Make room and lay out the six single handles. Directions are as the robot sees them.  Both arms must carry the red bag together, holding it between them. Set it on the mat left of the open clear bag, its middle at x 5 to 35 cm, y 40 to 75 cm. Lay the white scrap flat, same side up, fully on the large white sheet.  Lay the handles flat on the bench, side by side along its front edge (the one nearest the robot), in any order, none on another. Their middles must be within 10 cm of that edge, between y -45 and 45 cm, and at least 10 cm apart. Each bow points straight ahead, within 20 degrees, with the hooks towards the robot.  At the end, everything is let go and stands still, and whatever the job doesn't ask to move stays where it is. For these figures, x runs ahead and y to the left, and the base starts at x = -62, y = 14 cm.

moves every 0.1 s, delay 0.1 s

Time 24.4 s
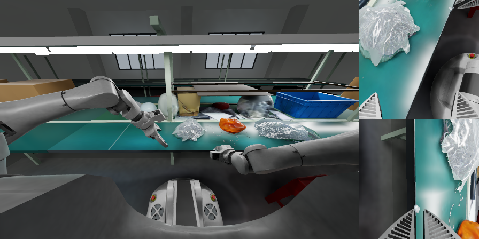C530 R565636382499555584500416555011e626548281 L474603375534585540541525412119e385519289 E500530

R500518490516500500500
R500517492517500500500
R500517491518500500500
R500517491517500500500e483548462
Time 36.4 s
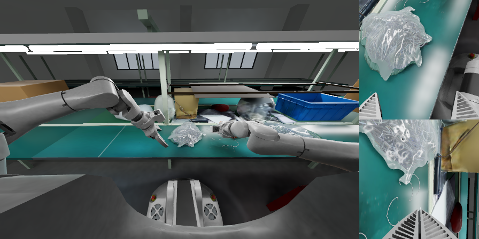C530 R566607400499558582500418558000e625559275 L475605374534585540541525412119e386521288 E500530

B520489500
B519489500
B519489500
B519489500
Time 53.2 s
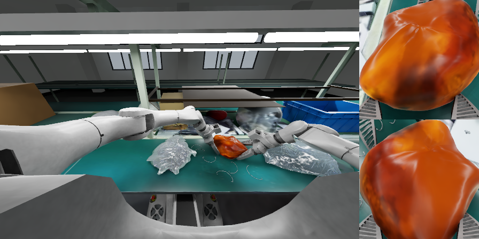C530 R603639378462582542552482583121e623566258 L568639390554582519506519402119e460534327 E500530

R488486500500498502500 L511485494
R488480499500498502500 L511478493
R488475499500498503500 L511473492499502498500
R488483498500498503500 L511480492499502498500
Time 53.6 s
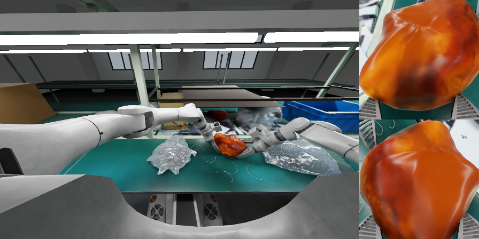C530 R603632378462582542552481583121e624564258 L568633391553582520506520402120e460532327 E500530

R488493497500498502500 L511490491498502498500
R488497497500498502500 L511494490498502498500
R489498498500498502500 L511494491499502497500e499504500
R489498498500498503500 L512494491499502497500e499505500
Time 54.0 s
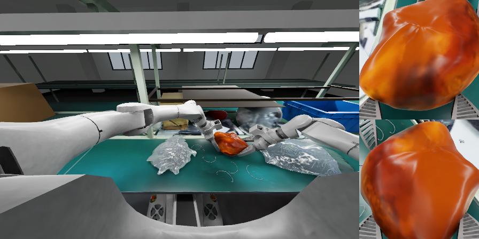C530 R603631378462582543552481583121e625563258 L567632391553582519505519402120e459530327 E500530

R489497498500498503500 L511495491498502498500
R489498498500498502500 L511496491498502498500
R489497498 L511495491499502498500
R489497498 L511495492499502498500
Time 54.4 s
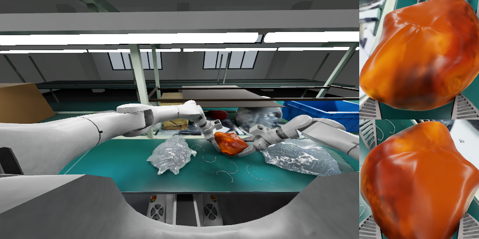C530 R603631378462582542552481583121e625563258 L568632391553583519505519402120e459531327 E500530

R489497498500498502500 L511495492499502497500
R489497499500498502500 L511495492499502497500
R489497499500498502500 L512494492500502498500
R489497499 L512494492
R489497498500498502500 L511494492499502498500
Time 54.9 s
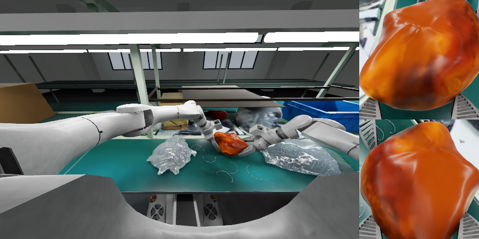C530 R603631378462582542552481584121e625563257 L567632391553583519506519402120e459531327 E500530

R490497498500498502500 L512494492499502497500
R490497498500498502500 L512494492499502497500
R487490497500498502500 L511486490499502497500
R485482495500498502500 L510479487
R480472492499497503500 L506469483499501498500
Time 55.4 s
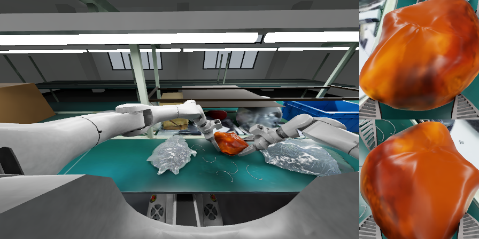C530 R602628378462582543551480583121e625562257 L567629390553582519506519402120e456530328 E500530

R476467489499497503500 L502463480
R471465488500496502500 L497461479499500498500
R467469485499495502500 L493464476
R462474482499495503500 L488469474498501497500
